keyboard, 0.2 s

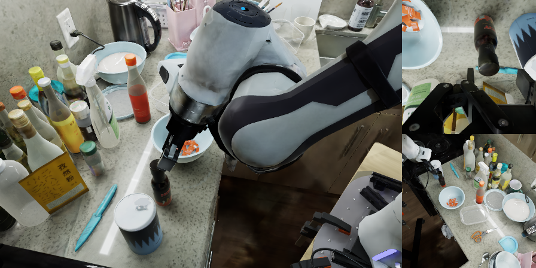R -73 463 357, -35 93 8, -20 1 -98, 56. Camera 666, 0 74 67, 100 0 0

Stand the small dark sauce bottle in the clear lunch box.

> a9 f23 w2 x1
